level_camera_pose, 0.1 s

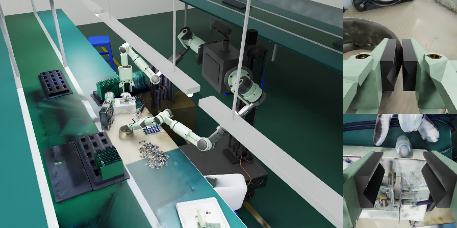R -338 1154 2011, 0 100 0, 97 0 24, 37. L -276 1216 1639, -60 55 58, 61 -15 78, 6. Camera 1282, 0 56 83, 100 0 0
R415788753500600500597500524037 L431804660440555558561485578006

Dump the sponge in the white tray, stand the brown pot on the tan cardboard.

R415788753500600500597500525039 L431804660440555558561485578000
